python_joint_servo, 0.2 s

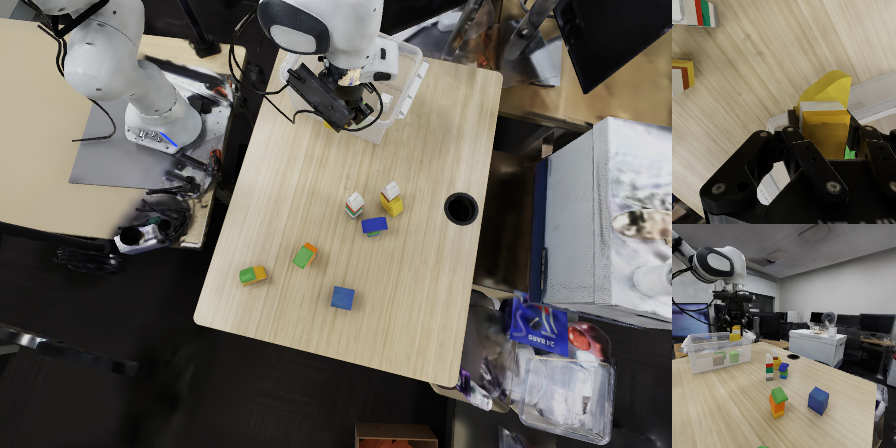R joints 1 -6 -8 -129 2 123 -57, 500 -50 196, -2 2 -100, -77 63 3, 43. Camera 531 -458 876, -3 22 -98, 99 12 0
arm.servo_j([0.024, -0.103, -0.134, -2.247, 0.029, 2.142, -0.996])
arm.gripper.move(0.043)

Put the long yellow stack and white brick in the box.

arm.servo_j([0.072, -0.199, -0.081, -2.345, -0.007, 2.167, -1.011])
arm.gripper.move(0.003)
